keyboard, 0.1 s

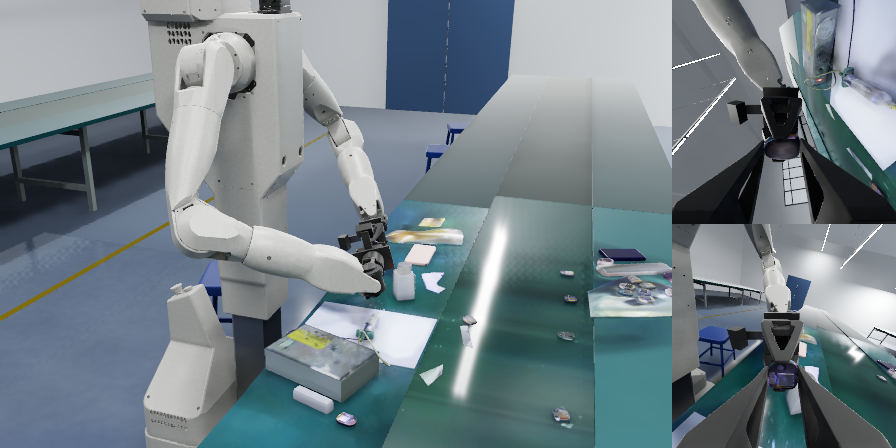R 104 683 1678, 8 -1 100, 96 -26 -8, 33. L 104 687 1693, -7 1 -100, 26 97 -1, 42. Base. Camera 875, 0 34 94, 100 0 0

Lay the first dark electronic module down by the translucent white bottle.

R> z15 L> x42
